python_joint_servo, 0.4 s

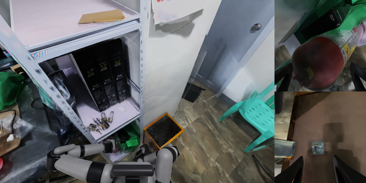R joints -29 23 -104 -89 -88 75 -93, 272 -127 255, 25 -54 -81, 90 43 -1, 46. L joints -85 72 -113 -141 14 53 4, 302 185 523, 58 2 -82, -82 2 -57, 89. Camera -88 -32 1579, 64 2 -76, 1 -100 -2
right.servo_j([-0.502, 0.403, -1.820, -1.560, -1.530, 1.308, -1.622])
right.gripper.move(0.046)
left.servo_j([-1.475, 1.261, -1.967, -2.457, 0.245, 0.926, 0.067])
left.gripper.move(0.089)

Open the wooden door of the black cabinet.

right.servo_j([-0.465, 0.432, -1.763, -1.539, -1.506, 1.269, -1.539])
